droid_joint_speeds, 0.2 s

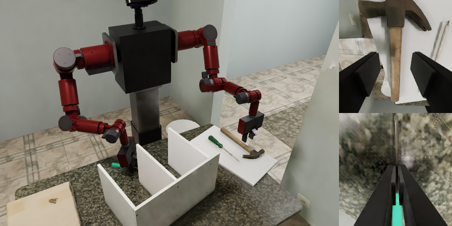R joints 127 -82 34 74 -147 84 -4, 318 -222 17, 9 9 -99, 80 -60 1, 3. L joints -121 -98 94 -70 4 100 -12, 492 423 94, 4 -2 -100, 10 -100 3, 44. Camera 1285 -494 1039, -73 38 -56, 46 89 0

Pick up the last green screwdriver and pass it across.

[0.06, 0.01, 0.04, 0.17, 0.03, 0.19, 0.06, 1.00, 0.00, 0.00, 0.00, 0.00, 0.00, 0.00, 0.00, 0.45]
